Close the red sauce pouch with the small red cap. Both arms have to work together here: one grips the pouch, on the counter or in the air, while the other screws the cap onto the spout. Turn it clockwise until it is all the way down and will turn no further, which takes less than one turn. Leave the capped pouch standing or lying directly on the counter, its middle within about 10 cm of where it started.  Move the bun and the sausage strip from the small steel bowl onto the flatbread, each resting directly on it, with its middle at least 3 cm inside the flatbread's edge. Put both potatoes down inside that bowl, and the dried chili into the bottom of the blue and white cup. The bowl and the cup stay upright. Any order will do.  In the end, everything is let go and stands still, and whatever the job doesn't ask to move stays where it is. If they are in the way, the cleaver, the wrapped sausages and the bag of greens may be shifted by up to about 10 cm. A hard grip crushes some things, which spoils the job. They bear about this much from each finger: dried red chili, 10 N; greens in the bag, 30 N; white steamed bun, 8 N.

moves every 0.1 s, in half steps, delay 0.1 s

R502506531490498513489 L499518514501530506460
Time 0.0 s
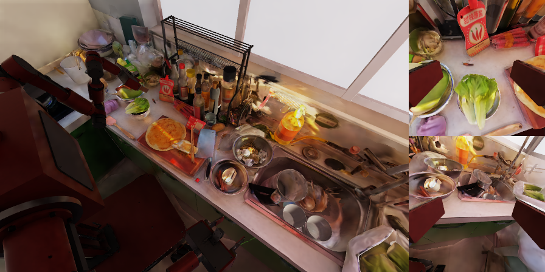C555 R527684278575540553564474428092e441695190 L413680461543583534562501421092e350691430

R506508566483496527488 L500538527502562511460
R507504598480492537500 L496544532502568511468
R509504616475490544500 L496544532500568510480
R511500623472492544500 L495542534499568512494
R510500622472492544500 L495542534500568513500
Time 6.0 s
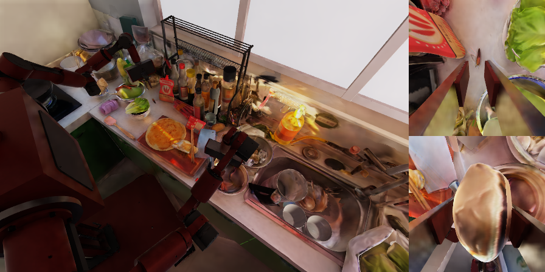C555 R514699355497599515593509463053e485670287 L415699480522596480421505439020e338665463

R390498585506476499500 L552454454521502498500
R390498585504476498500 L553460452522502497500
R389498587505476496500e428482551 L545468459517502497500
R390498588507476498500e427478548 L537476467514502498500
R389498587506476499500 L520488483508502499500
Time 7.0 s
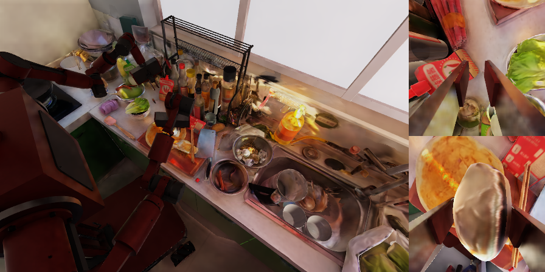C555 R455699401491597522599507508053e455656311 L428689467523597497419518444020e350664461

R450538538503488500500e462480514
R484556511e472510497
R494550501
R498534499
R500516500
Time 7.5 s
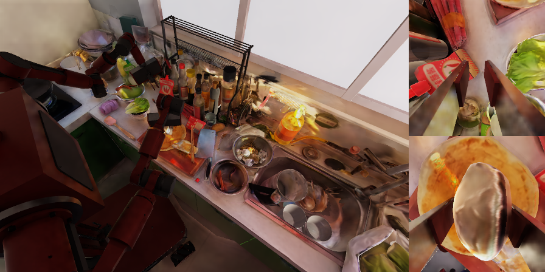C555 R449709407490597524599507513053e448653313 L428689467523597497419518444020e350664461

hold
hold
hold
hold
R500498500500500500526 L480520517492500501514
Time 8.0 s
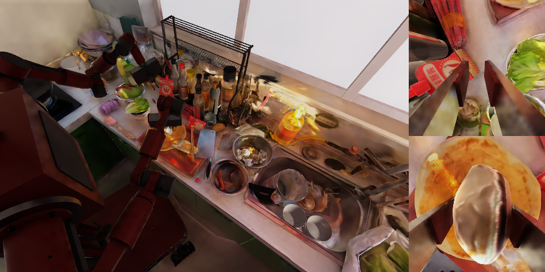C555 R449710407490597524599507513053e448653313 L428689467523597497419518444020e348665461

R500498500500500500526 L459542535483500503506
R500468500 L447552545478498503495
R500436500 L442556549476498502500
R512420491 L446562542478496503500
R520414480 L454566536478496503500
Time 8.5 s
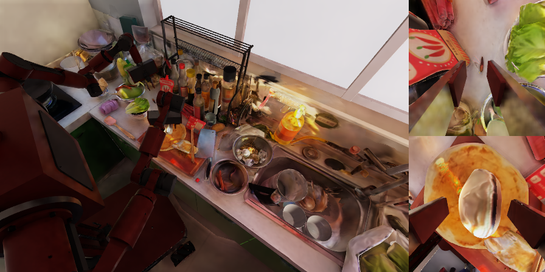C555 R450700405491597523599506514079e450654313 L415702479521596479420504440027e338666462

R556450444500502497500e507530483 L480566513487498500500
R591490413e517566460 L503566490
R599508399 L509558484
R601506401501502498500 L509552484
R603506402500504497500 L510542487
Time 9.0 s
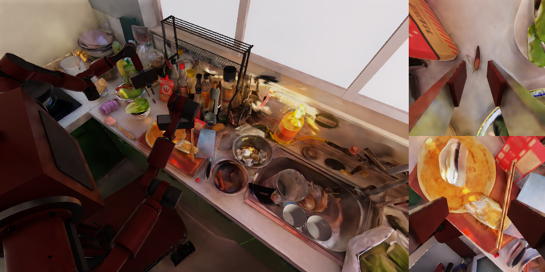C555 R472693385493597524599504513079e457663305 L414718479521594474421501439027e335671459

R603504402 L508534489
R604504403500502497500 L506526492
R603506402501502496500 L503522492
R604504400 L501512496
R604504400501504498500 L501504498
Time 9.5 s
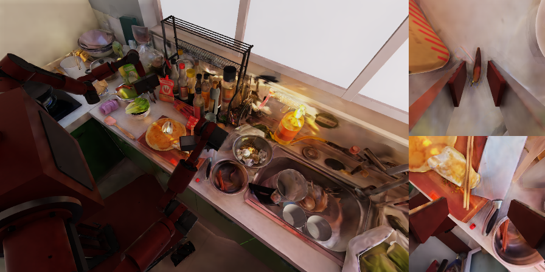C555 R499694358495597524599502512079e473674290 L415724477521594473421501439027e335674457

R603504402
R601504401500504497500
R581522421
R560540442
R530546470
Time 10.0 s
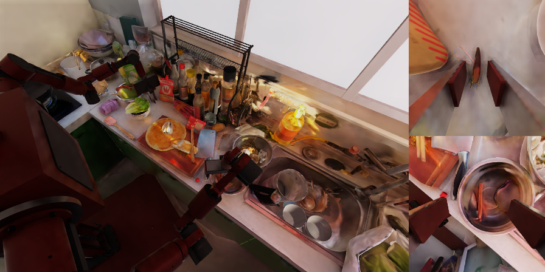C555 R522698335498597524600500510079e486679276 L415724477521594473421501439027e335674456

R507548490
R501528498
R500506500
hold
hold
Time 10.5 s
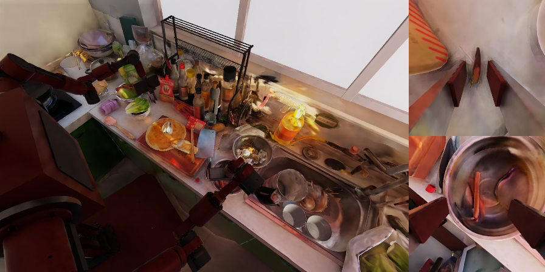C555 R524705334497597524600501509079e485683272 L415724477521594473421501439027e335674456

hold
L500500500500500500495
L500500500500500500495
L500500500500500500495
L500500500500500500495
L502500501500500500495
L502500501500500500495
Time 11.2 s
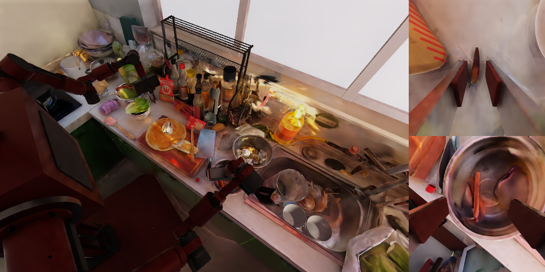C555 R524705334497597524600501509079e485683272 L415724477521594473421500439022e335674457

L502500501500500500495
L502500501500500500507
hold
hold
hold
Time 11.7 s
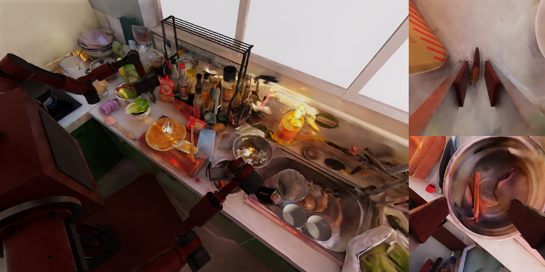C555 R524705334497597524600501509079e485683272 L415724477520594473421500439021e336673457

L500500500500500500490
hold
L502500501501500498494
hold
hold
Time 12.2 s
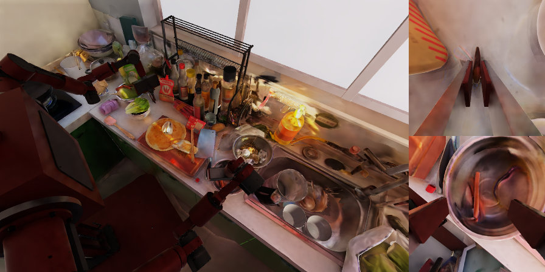C555 R524705334497597524600501509079e485683272 L415724477521594473421500439010e335673457

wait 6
L496484505
L491468508
L488444516
L485424524
L490414520
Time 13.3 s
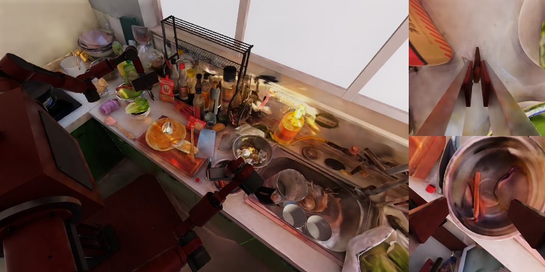C555 R524705334497597524600501509079e485683272 L412714479520594473420500440010e336670459

L496412512503500500500
L524418485511500498500
L551426461518498496500
L568440441521498495500
L574450433521498495500
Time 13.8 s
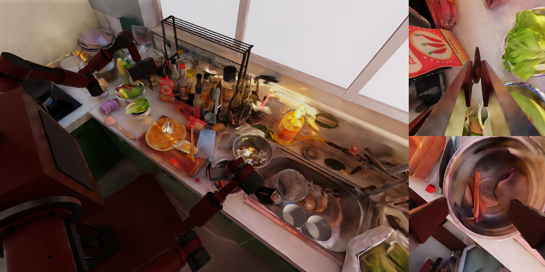C555 R524705334497597524600501509079e485683272 L421693474523596485422509438010e344665461

L581460421521498495500
L587468413520498497500
L590476402518500496500
L591482398516500495500
L592486396515500496500
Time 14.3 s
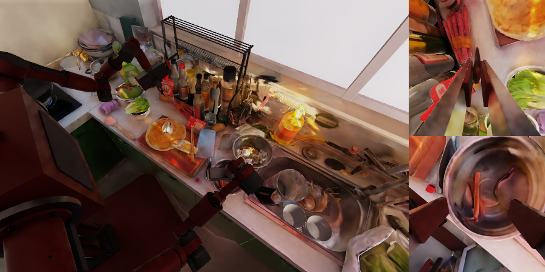C555 R524705334497597524600501509079e485683272 L444686450526596503424522439010e367666451

L592486396517498497500
L595490401517498497500
L599492407515500496500
L606500424515500496500
L612508439517498497500
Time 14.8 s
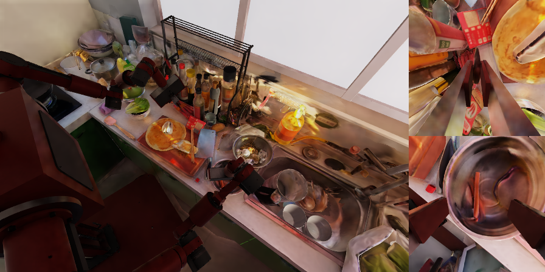C555 R524705334497597524600501509079e485683272 L471684425528594518426533442010e391661434

L614512453515498496500
L615516463515500496500
L605528483514498498500e554470430
L594536497511498498500e543474432
L563542516
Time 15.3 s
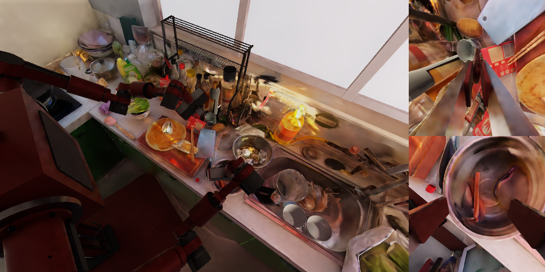C555 R524705334497597524600501509079e485683272 L500692418529590532427543446010e406653419

L535546536
L520542540
L514536535e497508498
L506518519e498508493
hold
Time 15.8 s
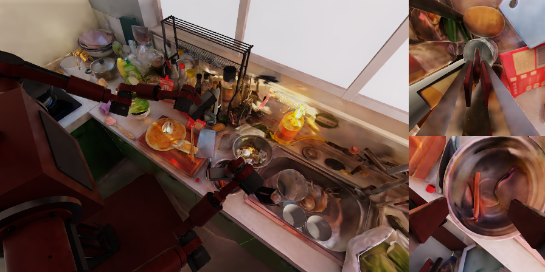C555 R524705334497597524600501509079e485683272 L506701428529590533428543446010e408651416

hold
hold
hold
R496526505500498500460 L507520500
R494554511500496500460 L512542504
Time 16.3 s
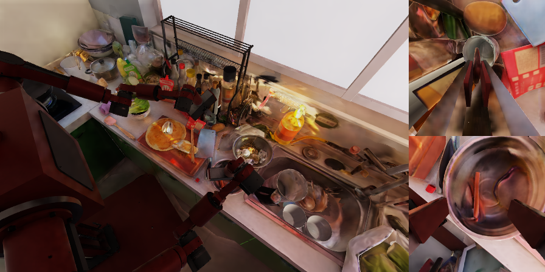C555 R524706335498597524600500509055e484683271 L507702427530590532428543446010e408651415

R493562512500498500467 L509540504
R495558514500498500478 L508532506
R497550510500498500494 L510526507
R498540509 L508524509
R497530508 L508522509
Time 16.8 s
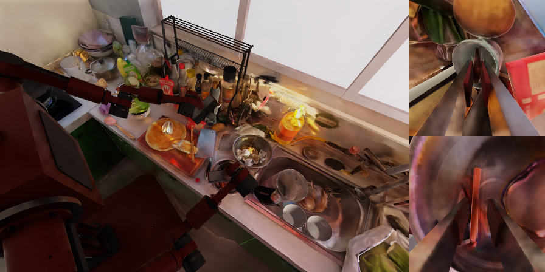C555 R523721338497597525599500511023e480687269 L509712429530590532428543446010e409651413

R498524506 L507522508
R500514503 L507522508
L508522509
L506512505
hold
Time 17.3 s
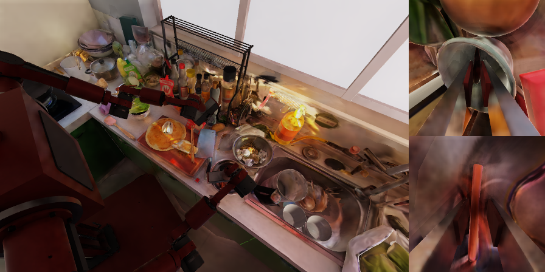C555 R523724338497597525599500511023e479688268 L510718430529590532427543446010e410650412

hold
hold
hold
R500500500500500500484 L500500500500500500507
R500500500500500500484 L500500500500500500507
hold
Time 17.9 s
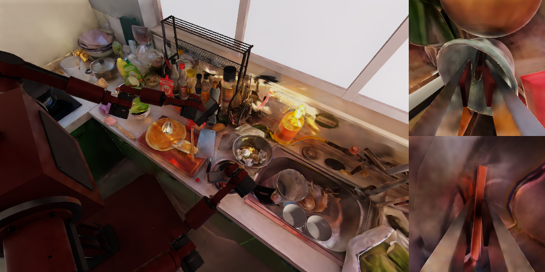C555 R523724338497597525599500511008e479688268 L510718430530590532427543446016e410650412

hold
hold
hold
R500464500 L490472490
R500430500 L480446480
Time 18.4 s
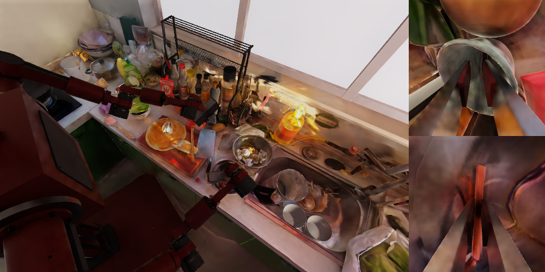C555 R522722338497597524599501512008e479686270 L510715429530590532427543446016e410651412

R479414515500496500500 L471430471
R460408527500494500500 L467418463
R422444555501486498500 L453410460499492494500
R389482577501480498500 L437404458498484489500
R376496580500480500500 L415432484495466474500e452576494
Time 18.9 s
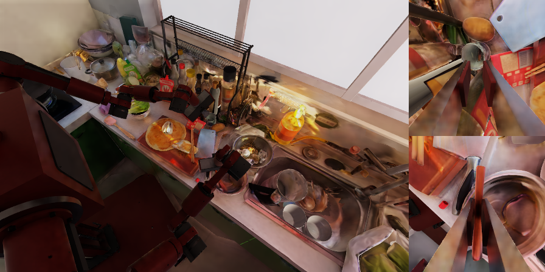C555 R507704350495597524598499522008e476681280 L499690419532589533433546441016e404658414

R376498580500480500500 L400458511493450460500e430604488
R375498582500478500500 L393482523493446460500
R376498580500478500500 L399484525491446458500
R376498580500480500500 L407492535490446460500
R375496582500480500500 L412496545493444460500
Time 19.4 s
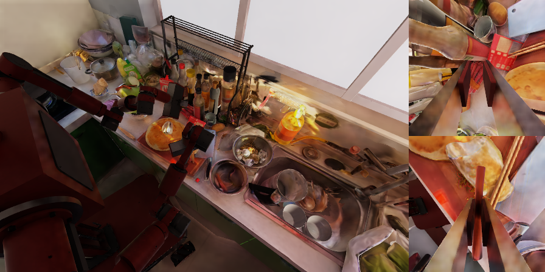C555 R473705371490597522592500540008e459676294 L473682426545576547493556417016e387680411

R375496582502478501500 L418506557493444460500e426564465
R375496582502478501500 L424512566493446460500e425560464
R381498576500480500500 L431520573491444458500
R386496573500480500500 L436524580491444458500
R427524548500488500500 L435526584493446460500
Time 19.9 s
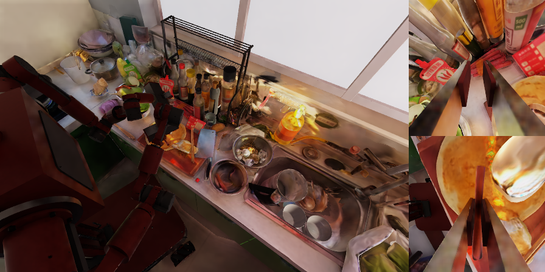C555 R440705393486597520582500557008e445667305 L453685444542562566557538427016e368694404

R465550521500494500500 L437526585493446460500
R488548506 L437528582491446461500
R496534502 L438528581491446461500
R500518500 L452520564494458468500
R500504500 L466514547497470478500
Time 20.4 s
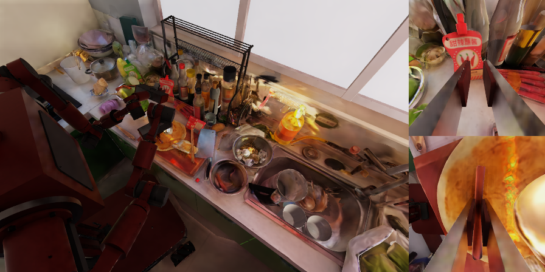C555 R436714396485597519580500560008e441665307 L437691467528554580593505464016e357700399

L482508524498484489500
L496502505
hold
hold
R500500500500500500523 L500500500500500500540
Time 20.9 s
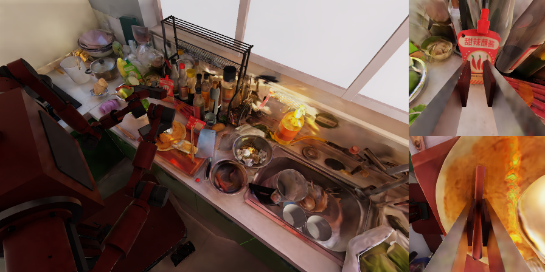C555 R436714396485597520580500560008e441665307 L434692470524553581596500471016e355701397

R500498500500500500523 L500500500500500500540
R502464497500500500505 L500500500500500500540
R505432494 L500500500500500500536
R529420471497512500500 L500500500500500500515
R551418448494524501500
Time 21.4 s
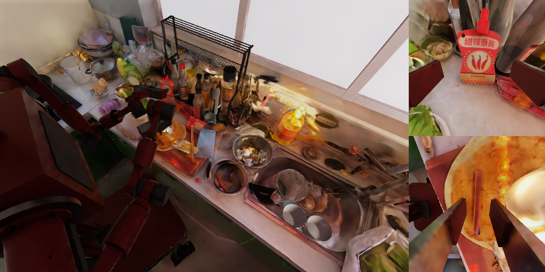C555 R438703393486597519582501557031e444665306 L434692470524553581596500471092e355701397

R580450422490538500500
R601484403487550500500
R606496397486554502500
R605496399486554502500
R605500399484556501500
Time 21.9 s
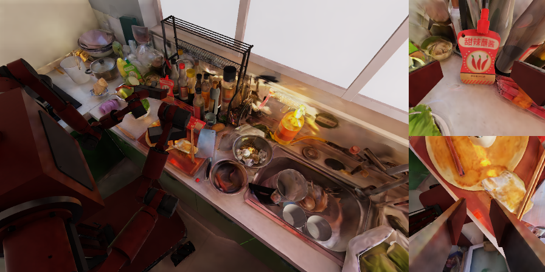C555 R464695368492599513599506514031e452671300 L434692470524553581596500471092e355701397

R605504399486562499500
R603514402487570498500
R599522404485574496500
R577544423488560496500
R557560443491544496500
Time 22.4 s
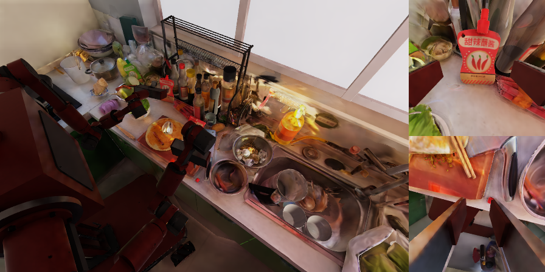C555 R490700342499600502588502452031e460678292 L434692470524553581596500471092e355701397

R529558471494522498500
R505554494
R498530499
R498506499
R500500500
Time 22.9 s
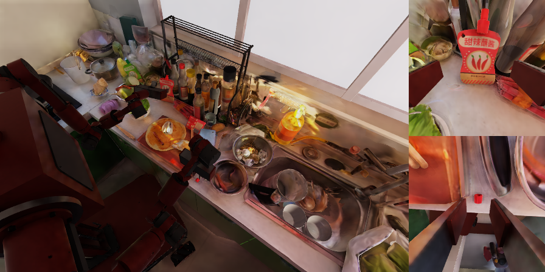C555 R493711338500600499583500444031e456686282 L434692470524553581596500471092e355700398

hold
R498504493529500481500 L509516522
R494506488556500462500 L518532543497500500500
R486512482561500458500 L519536549
R486512482563500459500 L517532547498498499500
R485512476560500460500 L513526540
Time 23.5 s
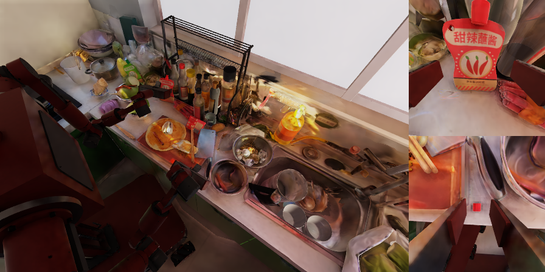C555 R493712337530585544582500443031e438698256 L439699478524555580596500471092e355700402

R485512476560500460500 L511520533
R482514477560500460500 L507516525
R487514478553502462500 L506512519
R489510482533500475500 L504506511
R493518490531498478500
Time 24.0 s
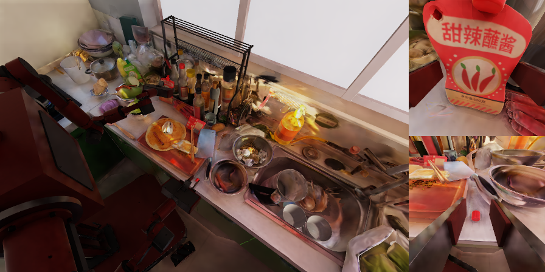C555 R490714332553540575582499443031e418702211 L441703484524555580596500471092e355699406

R502522501544500471500
R506538509523500482500
R512534521
R513522520
R509518514
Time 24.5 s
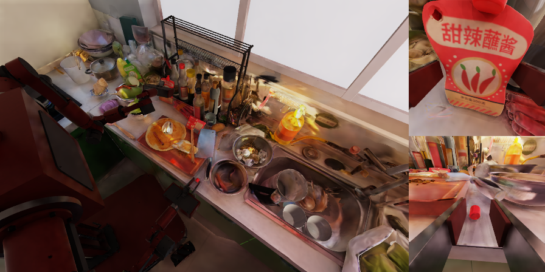C555 R492721336557518581582499443031e418700204 L441703484524555580596500471092e355699406

R508516513
R508514513
R505508506
hold
hold
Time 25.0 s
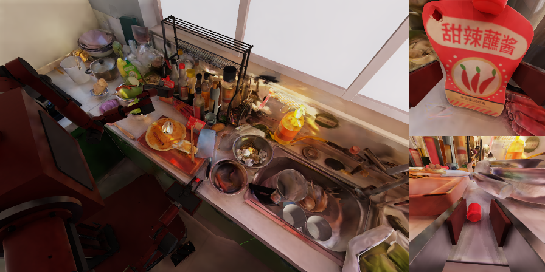C555 R494723338557517581582500443031e420701207 L441703484524555580596500471092e355699406

hold
R500500500500500500476 L494500501
R500500500500500500476 L490500500
R500500500500500500491 L495504504500510500500
R500500500500500500491 L502508507499518502500
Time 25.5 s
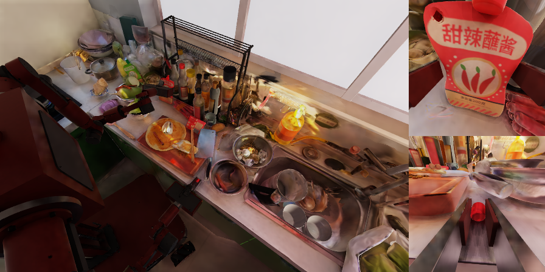C555 R494723338557517581582500443017e420701207 L440703485527554579595499468092e354699407

R500500500500500500491 L501506506499512502500
hold
hold
hold
hold
L500500500500500500460
